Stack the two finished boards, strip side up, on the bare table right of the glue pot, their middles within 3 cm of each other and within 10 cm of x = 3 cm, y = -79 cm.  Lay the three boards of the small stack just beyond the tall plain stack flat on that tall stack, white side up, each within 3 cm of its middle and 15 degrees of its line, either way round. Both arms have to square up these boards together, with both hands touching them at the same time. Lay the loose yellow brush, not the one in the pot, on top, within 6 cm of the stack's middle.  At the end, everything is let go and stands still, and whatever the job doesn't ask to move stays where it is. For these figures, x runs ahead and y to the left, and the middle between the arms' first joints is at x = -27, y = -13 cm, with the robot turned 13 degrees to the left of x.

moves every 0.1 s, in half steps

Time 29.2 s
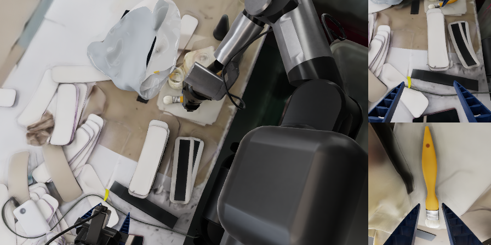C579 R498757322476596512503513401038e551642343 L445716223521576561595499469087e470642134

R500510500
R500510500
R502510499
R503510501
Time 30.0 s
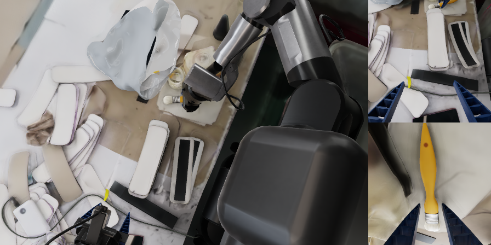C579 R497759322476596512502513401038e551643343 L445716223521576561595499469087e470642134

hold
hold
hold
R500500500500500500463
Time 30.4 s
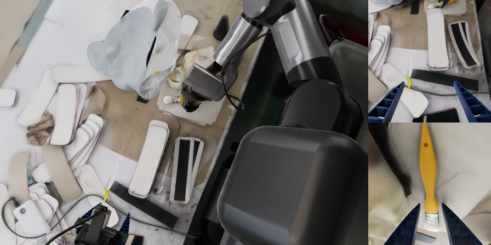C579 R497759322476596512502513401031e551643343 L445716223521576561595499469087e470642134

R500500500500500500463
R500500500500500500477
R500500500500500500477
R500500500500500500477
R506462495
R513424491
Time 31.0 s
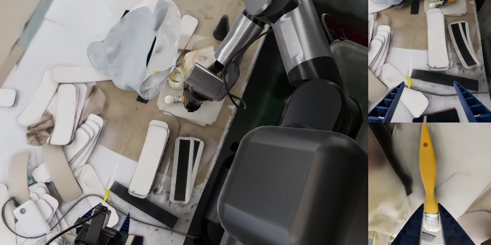C579 R499754321478597512502513401024e552641344 L445716223521576561595499469087e470642134

R519408479
R524412468
R516424456499508503490
R501432453499516503490
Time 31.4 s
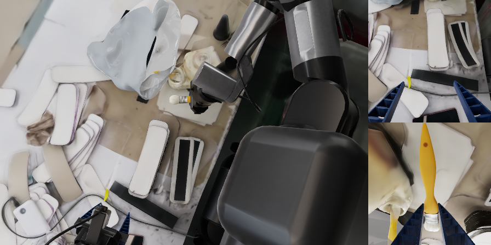C579 R504738315478597514497514401024e555632345 L445716223521576561595499469087e470642134

R482442446497524504490
R471450441498528505490
R464452437498528505490
R464454435497528504490
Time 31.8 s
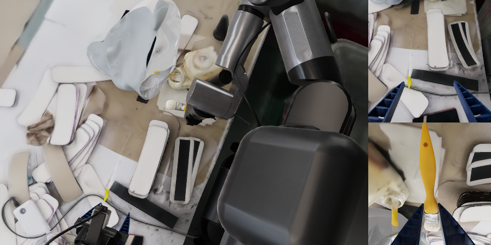C579 R501728304481596518475513404024e546634343 L445716223521576561595499469087e470642134

R473470460499516503490
R485488483e477494494
R497498499e493490499
hold
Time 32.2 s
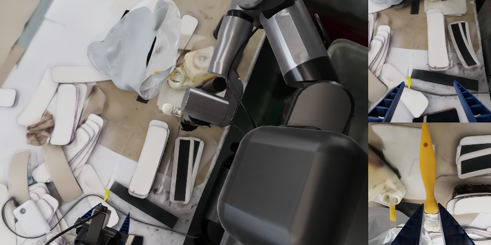C579 R498726300481596519471513405024e540634341 L445716223521576561595499469087e470642134

hold
hold
R495500498498502501490e497500499
R491506495497510499490e486502494
R484516495496522497490e469506486
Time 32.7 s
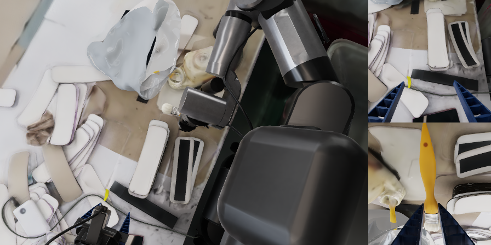C579 R497727300482597518465511407024e538635340 L445716223521576561595499469087e470642134

R477524489497532495490e454510478
R471526486496540493490e442510468
R463526480497548495490e434508461
R458526474497554495490e429506451
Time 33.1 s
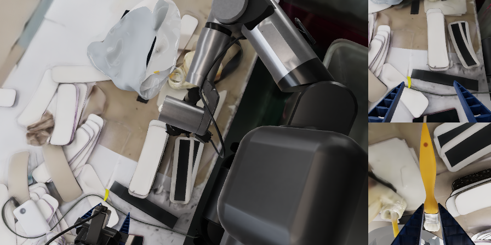C579 R492732296494598519437511423024e527637333 L445716223521576561595499469087e470642134

R456524466500558496490e424504442
R450518462503562496490e424500433
R450512453504564498490e427496425
R448506450507566501490e431492420
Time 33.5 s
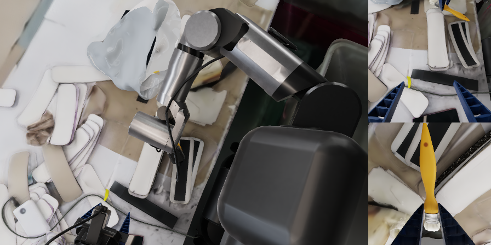C579 R483736287507598520409514462024e512637320 L445716223521576561595499469088e470642134

R448502445508564503490e438490415
R449498443507560505490e448488417
R452494443508556507490e458488420
R457490445506552508490e466488423
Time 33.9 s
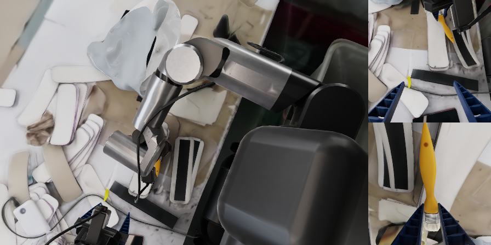C579 R475736275513597520401512507024e502635303 L445716223521576561595499469087e470642134

R461490448506546508490e473488433
R466490459506536508490e481492443
R475492468503526505490e488494457
R484494481502516504490e494496474
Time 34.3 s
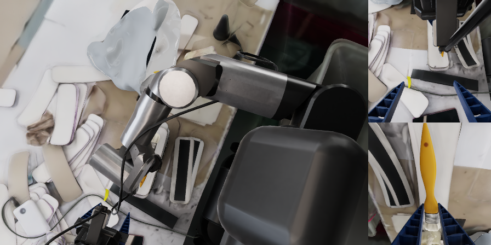C579 R469734266514597519405508531024e499634293 L445716223521576561595499469088e470642134

R491498495504506503490e496498488
hold
hold
hold
hold
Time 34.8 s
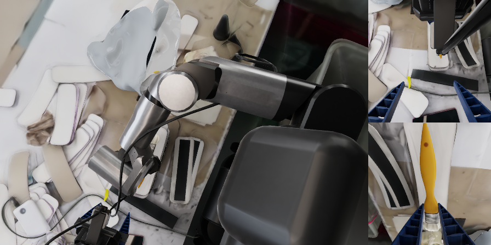C579 R469734266514597519406507533024e498634292 L445716223521576561595499469088e470642134

hold
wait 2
R500514500
R500530500
R504538498
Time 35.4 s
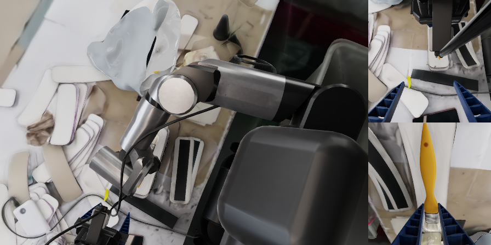C579 R468737266513597520406506533024e498636290 L445716223521576561595499469088e470642134

R504538500
R502528499
R502520499
R502510499497500499521e504516504
